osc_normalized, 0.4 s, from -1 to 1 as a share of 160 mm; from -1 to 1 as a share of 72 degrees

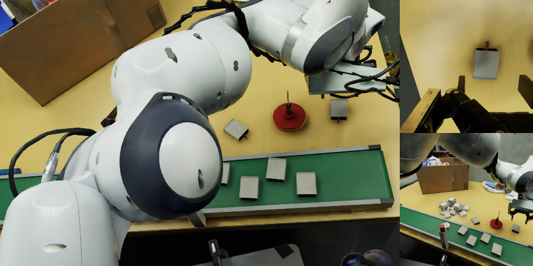R 652 -404 80, 4 -7 -100, 20 98 -6, 67. Camera 109 -225 871, 53 16 -84, -6 -97 -22

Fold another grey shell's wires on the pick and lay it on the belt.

[-0.005, 0.005, -0.078, 0.001, 0.001, -0.003, -0.53]
